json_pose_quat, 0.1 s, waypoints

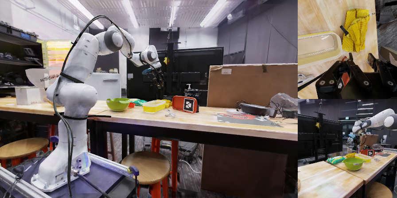R 741 -126 191, 27 -18 -95, 94 -16 30, 44. Camera -382 -568 234, 89 44 -13, 45 -89 1
{"arm": {"position": [0.741, -0.126, 0.191], "rotation": [0.157, 0.759, 0.630, 0.047], "gripper": 0.044}}

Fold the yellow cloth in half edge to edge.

{"arm": {"position": [0.750, -0.119, 0.185], "rotation": [0.135, 0.753, 0.642, 0.051]}}
